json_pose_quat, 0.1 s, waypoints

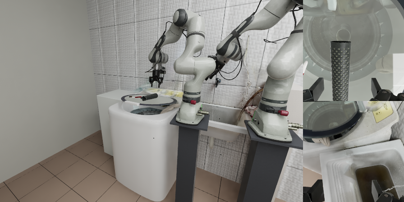R 323 145 321, 19 49 -85, 93 -36 0, 80. L 321 627 214, -13 1 -99, -13 -99 0, 80. Camera -951 78 513, 86 40 -31, 42 -91 -1
{"right": {"position": [0.323, 0.145, 0.321], "rotation": [0.153, -0.794, -0.544, -0.224], "gripper": 0.080}, "left": {"position": [0.321, 0.627, 0.214], "rotation": [0.003, -0.996, 0.065, 0.067], "gripper": 0.080}}

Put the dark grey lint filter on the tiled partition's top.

{"right": {"position": [0.324, 0.157, 0.317], "rotation": [0.160, -0.781, -0.561, -0.223]}, "left": {"position": [0.318, 0.641, 0.196], "rotation": [0.002, -0.996, 0.065, 0.067]}}
